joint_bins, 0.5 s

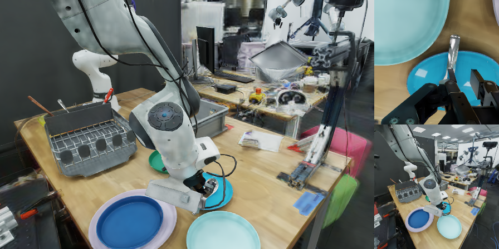R joints -16 35 6 -125 80 168 -118, 544 -107 56, 34 20 -92, -47 88 2, 27. Camera 238 -531 540, 50 75 -43, 81 -58 -5

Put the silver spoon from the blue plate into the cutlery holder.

128 136 130 135 133 130 123 78
